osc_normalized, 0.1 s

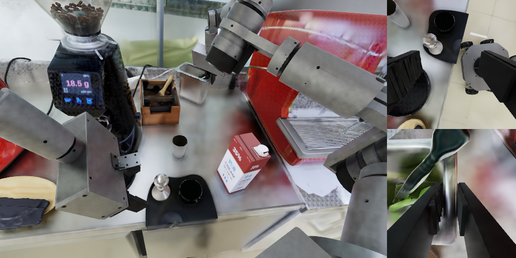R 800 -504 148, 25 -36 -90, -85 -53 -2, 16. L 402 -51 206, -5 -43 -90, -99 11 0, 72. Base. Head -30 48. Camera 210 -25 574, 57 -42 -71, -48 -87 14

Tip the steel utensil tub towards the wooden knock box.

[-0.027, 0.019, 0.001, -0.005, 0.000, -0.083, 1.00, 0.000, 0.000, 0.000, 0.000, 0.000, 0.000, -1.00, 0.000, 0.000, 0.000, 0.000, 0.000]
